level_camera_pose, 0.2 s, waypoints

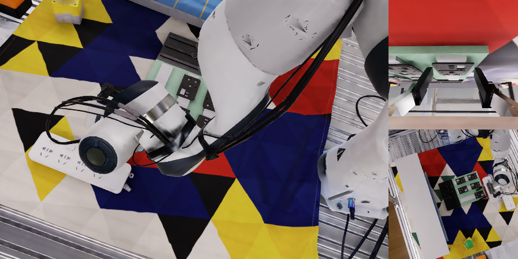R 13 718 432, 24 67 71, -95 0 32, 65. Camera 743, 16 87 46, 98 -18 0
R503680358524567571405500532065

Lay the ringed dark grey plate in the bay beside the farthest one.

R504679358524567571405500532065
